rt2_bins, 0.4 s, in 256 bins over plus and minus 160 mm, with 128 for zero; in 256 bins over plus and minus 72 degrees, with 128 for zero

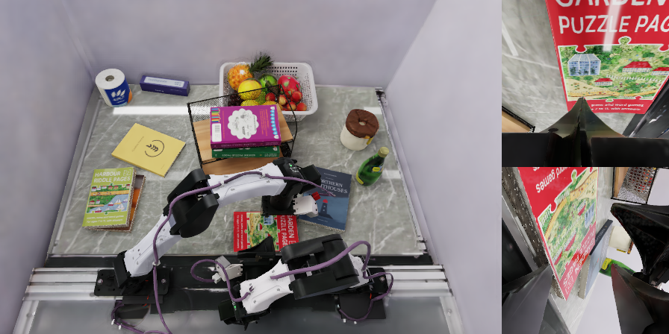R 88 -66 49, 92 1 -38, 38 1 92, 65. L 192 -69 60, -1 1 -100, -100 0 1, 0. Camera -187 9 973, 51 -3 -86, -2 -100 3

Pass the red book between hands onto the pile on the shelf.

0 123 131 122 128 156 130 73 154 125 104 127 128 128 255
